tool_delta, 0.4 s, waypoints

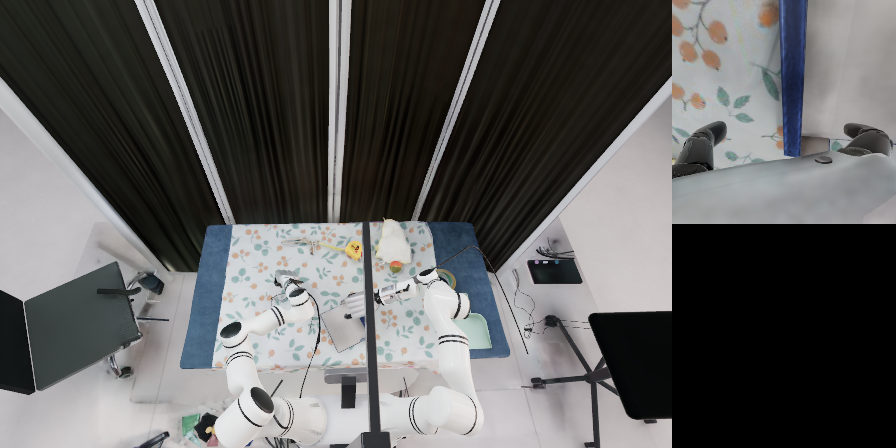R 100 1300 475, 3 97 26, -90 14 -40, 99, tips -5 70 142, -10 157 140, -19 85 83, -35 87 75, -51 85 66. L -162 1326 535, 6 96 -28, -18 29 94, 2, tips -2 99 107, 16 109 137, 24 79 93, 38 81 81, 52 81 67. Camera 1362, 1 84 54, 100 -1 0

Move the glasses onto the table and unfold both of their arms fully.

R501503501499507501459t501518490i498482502 L500500500494500500498t500500501i500500500r500500500
